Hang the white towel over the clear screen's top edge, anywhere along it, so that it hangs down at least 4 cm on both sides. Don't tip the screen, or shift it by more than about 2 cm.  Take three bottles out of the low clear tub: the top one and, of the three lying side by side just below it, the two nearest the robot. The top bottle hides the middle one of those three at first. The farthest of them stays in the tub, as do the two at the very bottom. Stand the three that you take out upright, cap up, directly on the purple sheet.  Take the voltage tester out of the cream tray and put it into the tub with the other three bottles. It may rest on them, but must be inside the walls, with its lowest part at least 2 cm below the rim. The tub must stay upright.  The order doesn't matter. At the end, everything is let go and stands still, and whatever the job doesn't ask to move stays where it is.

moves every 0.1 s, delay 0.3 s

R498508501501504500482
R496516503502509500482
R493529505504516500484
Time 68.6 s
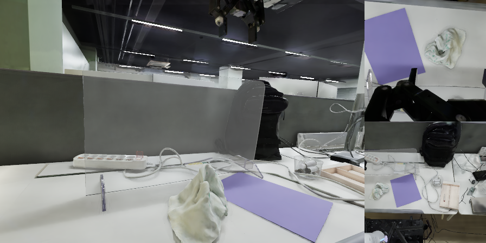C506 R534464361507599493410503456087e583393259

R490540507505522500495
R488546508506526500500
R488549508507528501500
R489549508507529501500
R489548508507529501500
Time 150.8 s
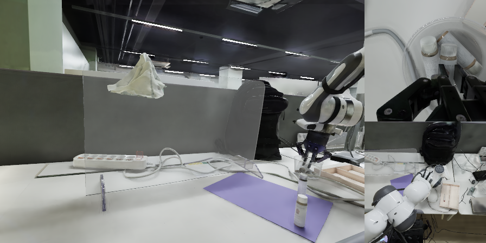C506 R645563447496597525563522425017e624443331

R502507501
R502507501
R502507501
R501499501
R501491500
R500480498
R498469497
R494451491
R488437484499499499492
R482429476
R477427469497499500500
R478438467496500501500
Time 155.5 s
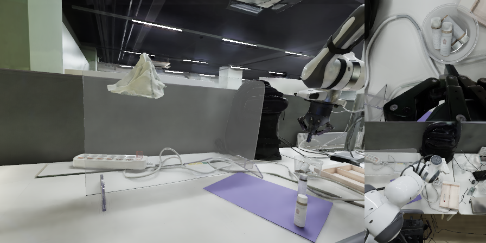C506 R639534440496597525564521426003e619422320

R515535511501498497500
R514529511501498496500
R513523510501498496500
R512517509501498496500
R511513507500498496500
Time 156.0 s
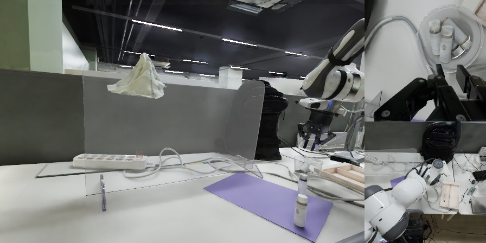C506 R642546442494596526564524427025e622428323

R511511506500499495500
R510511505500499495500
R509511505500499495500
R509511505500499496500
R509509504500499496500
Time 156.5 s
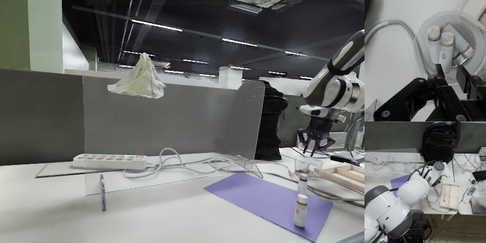C506 R643550444495596527565524428025e624432326

R509507503500499496500
R508504502500499496500
R507503501500499496500
R506502501500499496500
R506502501500499496500
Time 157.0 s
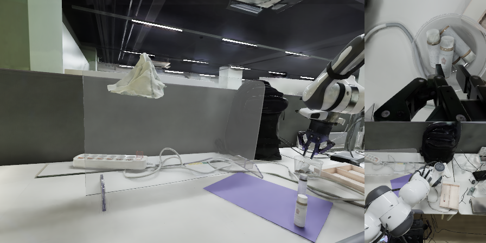C506 R644552445494596527565524428025e624434327

R505502500500499496500
R503501500
hold
hold
hold
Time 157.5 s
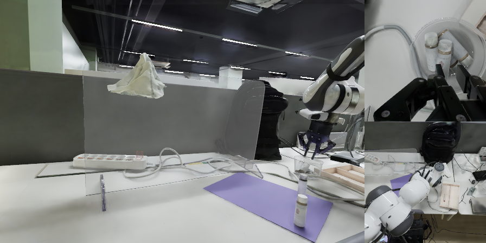C506 R646553445497596527568522430025e624435327

hold
R500504501497502502500
R500509503495501504500
R500514504492500506500
R499517506491500508500
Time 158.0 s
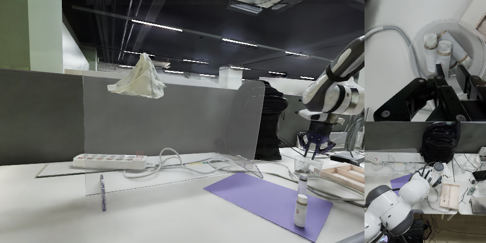C506 R646553445498596527567521429025e624436328

R498513506493500507500
R496512507495500507500
R494511505497499507500e508521505
R493510504497499506500e508519503
R493506503498498506500
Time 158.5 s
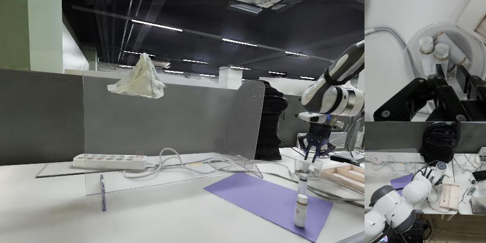C506 R648558446495598520565518426025e625441330

R495506501498498505500
R496505500498499504500
R497506499498499504500
R496505499498498503500
R496502499498498503500
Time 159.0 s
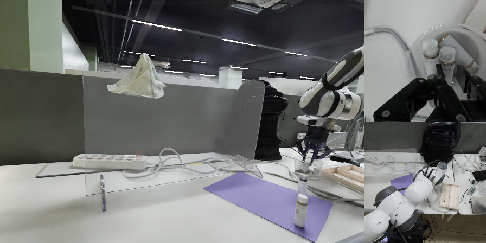C506 R646561448493598519565519426025e625446332

R496500498499498503500
R496498498499498503500
R496498498499498503500
R496498498499498503500
R496498498499498503500
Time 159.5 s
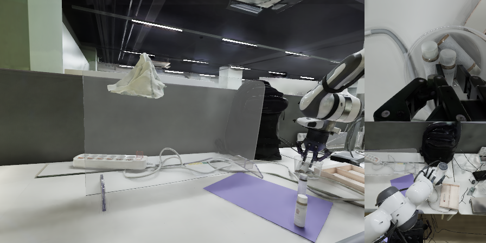C506 R646563448493598518565519426025e626447332

R499499498
hold
hold
hold
hold
R498500500
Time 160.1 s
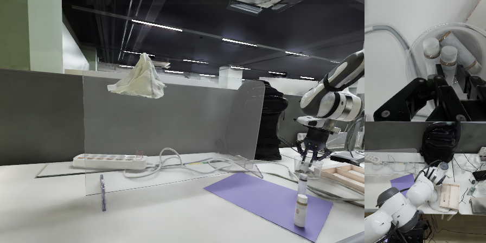C506 R646562448490598518565520427025e627448332

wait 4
R499502500
R499505501
R499507501
R498509502
R499508503
R500505504
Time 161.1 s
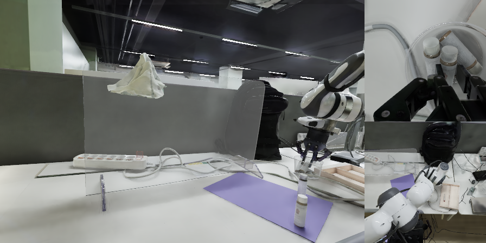C506 R645563447489598517565520427025e627448332

R501503504
R501502504
R501502504
R501502504
R501502503
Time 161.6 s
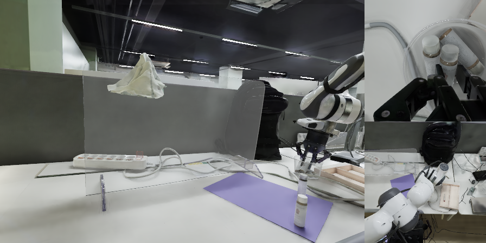C506 R645564447489598517565520427025e627449332

R501502502
R502502501
R502502500
R502502500
R501502500
R501502500
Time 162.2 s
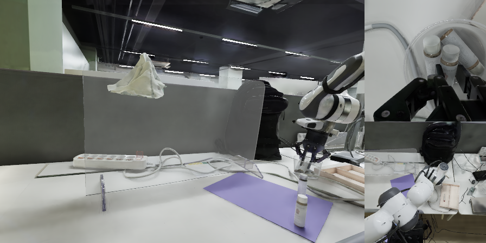C506 R645565448489598517566520427025e627450333

hold
hold
hold
hold
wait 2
R500500499499501499500
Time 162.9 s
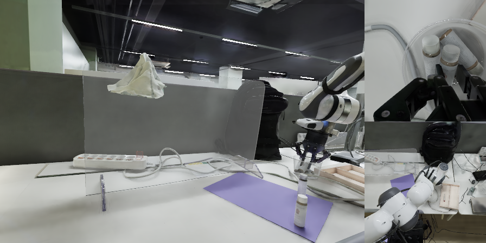C506 R645565448490598518566520427025e626450333

R501500499498502499500
R501499498497502498500
R502499498496502498500
R502499497495503497500
R502499496494503497500
R502499495493503498500
R502500495493503498500
R502500496494503499500
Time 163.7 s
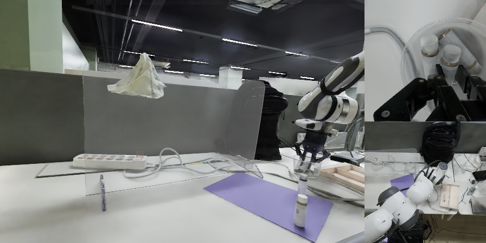C506 R646565449493598516566516426026e625450334

R502501496495503499500
R501499497496503500500
R500499497497503500500
R500499497497502500500
R499498497497502500500
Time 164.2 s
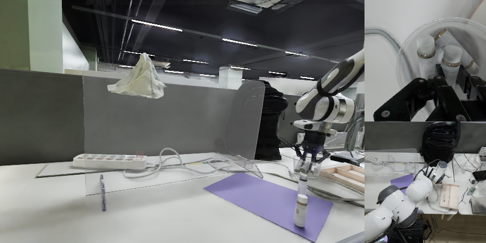C506 R647566448495599513565513425025e623451335

R499498497497502500500
R499498497497502501500
R499498497497502501500
R499498497
R499498498
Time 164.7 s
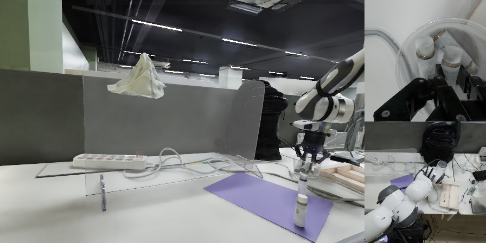C506 R647566448496599512565512425025e623451336

R499498499
R499498500
R499497501
R499498501
R499498501
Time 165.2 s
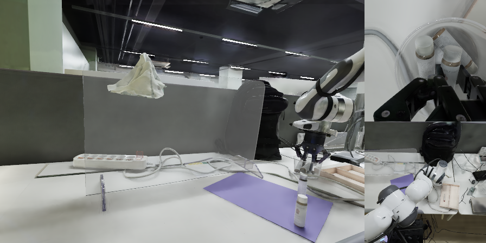C506 R647567447495599509563510423025e623452336

R499498501
R499498501
R499498501
hold
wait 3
R499500499500500500474
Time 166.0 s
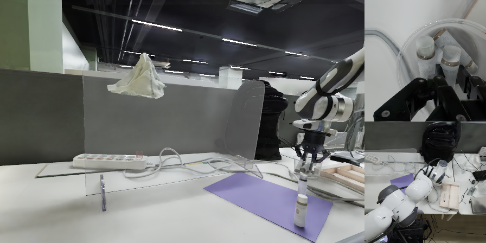C506 R647566448495599510563510423025e623452336

R499500499500500500474
R500500499500500500477
R500500499500500500477
R500500499500500500477
hold
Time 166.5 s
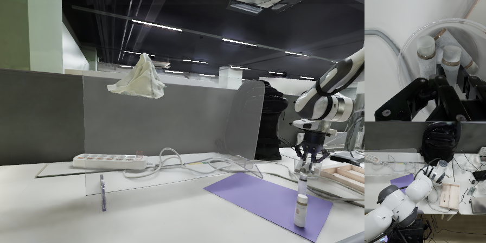C506 R647566448495599510564510423022e623451336

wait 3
R500492500
R501484500
R501471500
R502459499
R498445493
R493436487
R486436477
R480439469
R480451467
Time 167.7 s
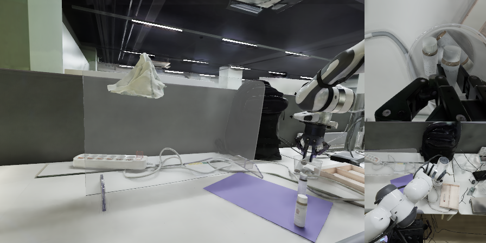C506 R647551449496599511564511424022e622443333

R482462467
R487478474
R492489480
R494497486
R496499491
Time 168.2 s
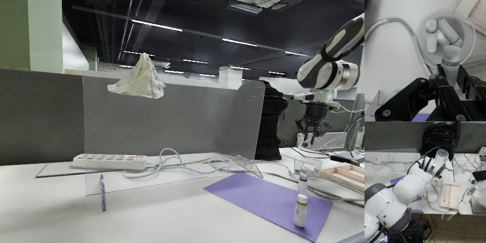C506 R642535443497599510565510424022e620431327

R496499494
R497497496
R498496497
R499496498
R500497500
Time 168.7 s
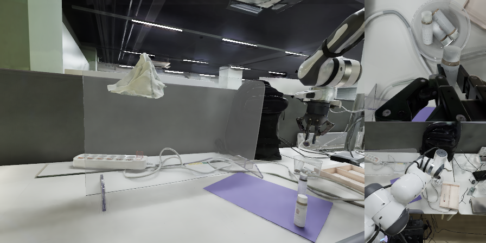C506 R641535440495600509564510424022e620428325

hold
R500501502
R500502502
R500502502
R501501502
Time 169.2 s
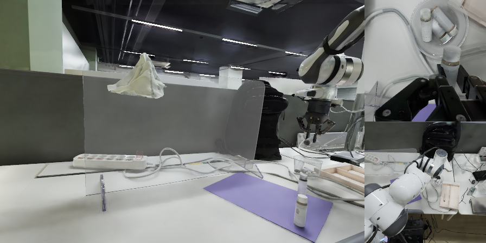C506 R641534439495599509563510423022e619427324

R501501502
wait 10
R495498497501501496490
R489495493502503492490
R478492484502506485490
R469487473502509478490
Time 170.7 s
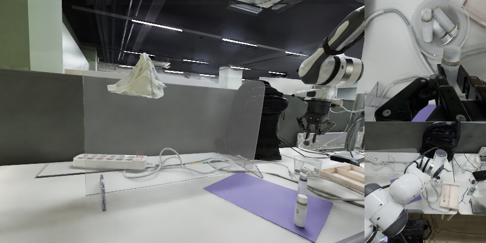C506 R640534440496599511563511423022e617425324

R463482465502510473490
R461478458503511471490
R475480463503508478490
R478482462504508479490
R480485462505509478490
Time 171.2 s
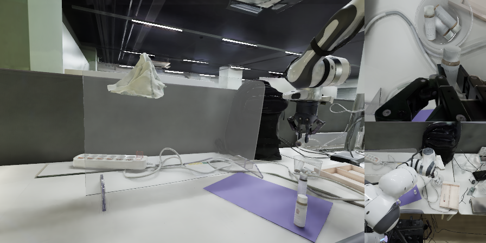C506 R629533437517598513557502418022e609418322

R488489469505507482490
R479493469506507481490
R476494468507508478490
R484493474506507482490
R480495471506508480490
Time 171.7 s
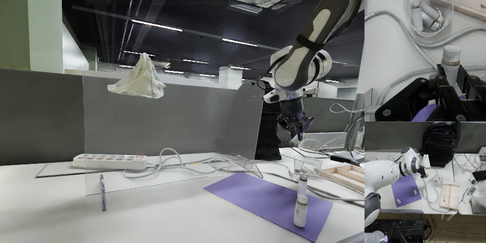C506 R618531428541590515547493412022e594410318

R481495471507508477490
R489493476506507481490
R484497476508506479490
R483499476510507477490
R490497482508505481490
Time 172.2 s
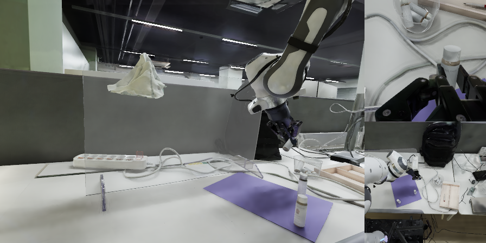C506 R607534419560578516537490408022e585408318

R485504482509505479490
R484508483511506477490
R490506488509505481490
R485512489510504479490
R484513490512504477490
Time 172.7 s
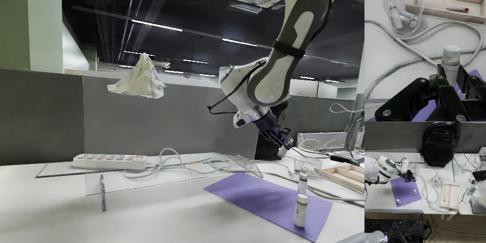C506 R598537411577562516527491404022e577411322

R490507496511503481490
R485513498511502480490
R484516498513503478490
R489510502511502481490e466538523
R490519505510501484490e467541523
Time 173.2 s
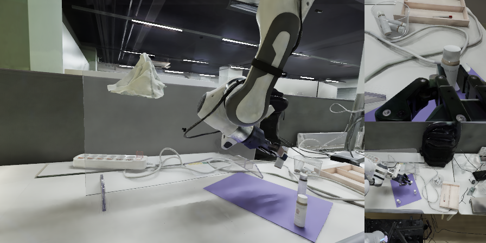C506 R591545403588544516521495402022e568420330

R494521507508500486490
R498518508507501488490
R500516510506500491490
R501513511505500493490
R502508512505499494490
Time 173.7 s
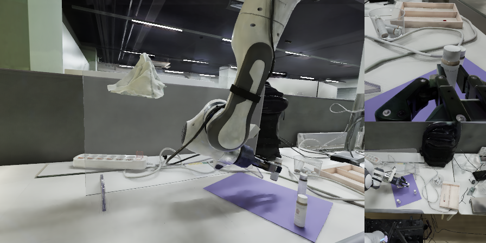C506 R587555400594530517518498402022e560431337

R503504512505499494490
R502499512505498494490
R502497511505498494490
R501497511504498495490
R501495510504498495490
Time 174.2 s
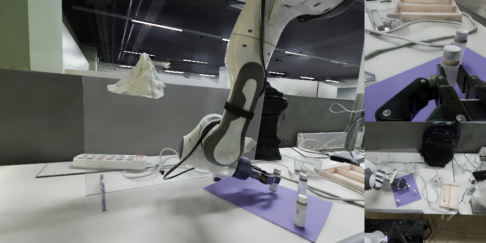C506 R587562400594529515516499401022e558438340

R501496510504498495490
R501499510504498495490
R501500510504497495490
R501500510504497496490
R501500510504497496490
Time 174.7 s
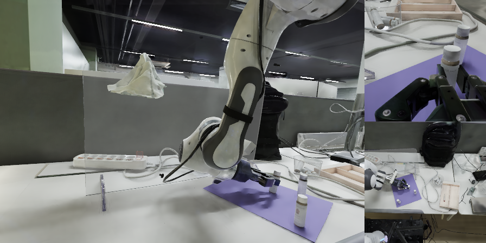C506 R587563400595528515516499401022e557440341

R501500510504498497490
R501500510504498497490
R501500510504498497490
R501500508503498497490
R501500505502498498490
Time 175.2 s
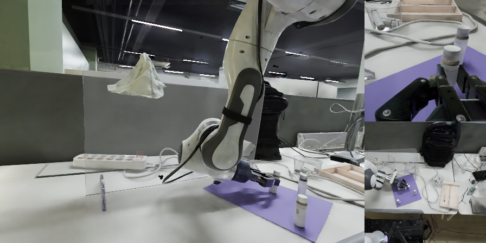C506 R587563401595527516517500401022e556441341

R500500503
hold
hold
hold
hold
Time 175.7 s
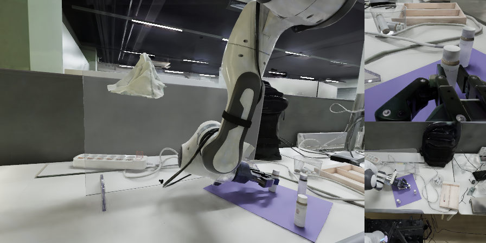C506 R587563403595524518519502402022e556442341

hold
R500500500500500500524
R500500500500500500524
R500500500500500500523
R500499500500500500516
R500498500500500500506
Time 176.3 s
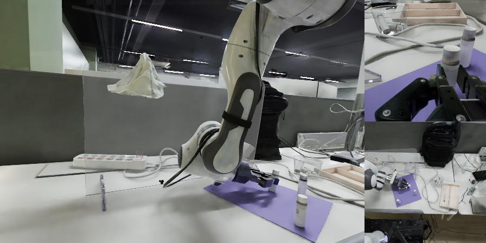C506 R587563403595524519519502402030e556442341

R500497500
R500497500
R500497500
R500497499
R500497499
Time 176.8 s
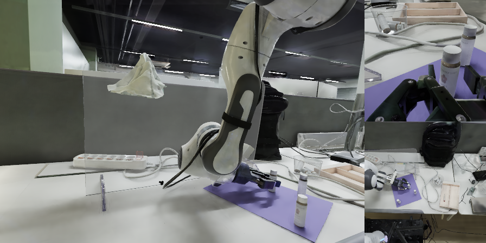C506 R587564403595524519519502402046e556442341

R500497499
R500497499
R498485499
R495474498
R493453497500501501481
R492436493500501502481
R507435490503504508484
R522440488506506513495
R537454487509508518500
R546465487511509522500
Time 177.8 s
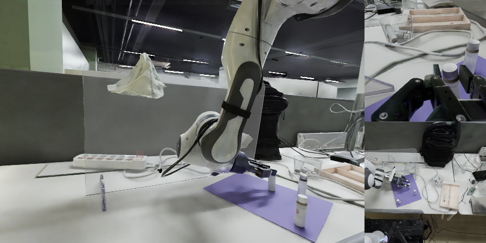C506 R585550406595525521519508402027e558433337

R550474486512510523500
R548478486513511523500
R533486485509508517500
R531489486509509517500
R531491488510510518500
